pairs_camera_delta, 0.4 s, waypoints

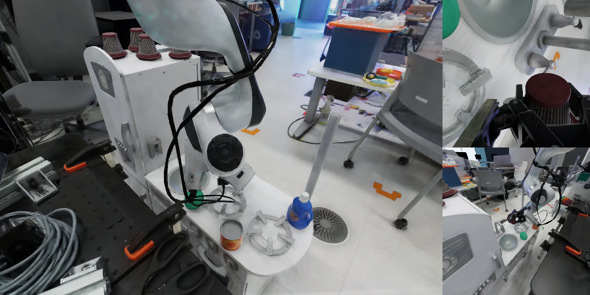R 1 54 753, -2 13 99, -5 -99 13, 52. Camera 595, 3 -81 -59

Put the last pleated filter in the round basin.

position x=-51 y=+6 z=+5 rotation rx=-4.2 ry=-7.6 rz=+30.2 grip=-40
